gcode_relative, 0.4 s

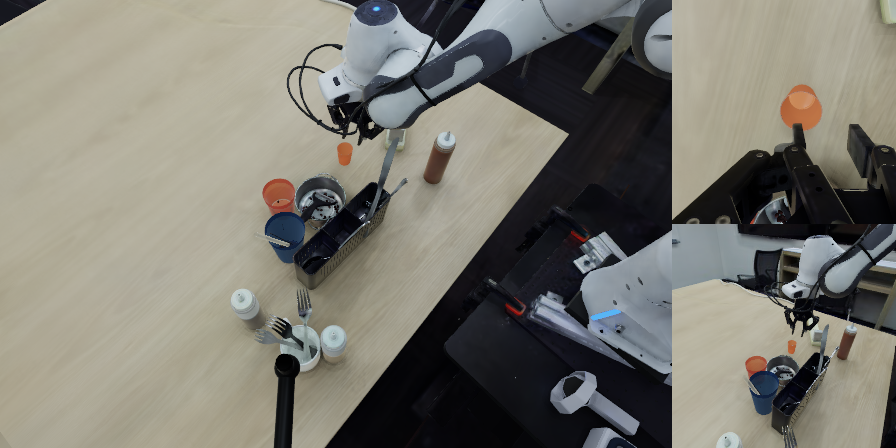R 644 119 112, 8 2 -100, -93 -36 -9, 36. Camera 211 593 921, 32 -32 -89, -69 -72 0

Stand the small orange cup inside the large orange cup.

G91 G1 X0.0 Y-0.3 Z-0.4 A0.0 B0.0 C0.0 S36.9
